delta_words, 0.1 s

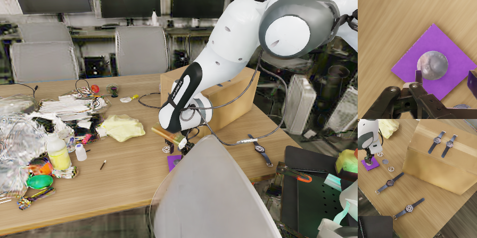R 13 655 707, -5 100 2, -79 -5 61, 55. Camera 700, 2 55 83, 100 -3 0

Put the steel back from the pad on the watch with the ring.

R left 3 down 25 near 8 tipnear 1 ccw 2 tipright 2
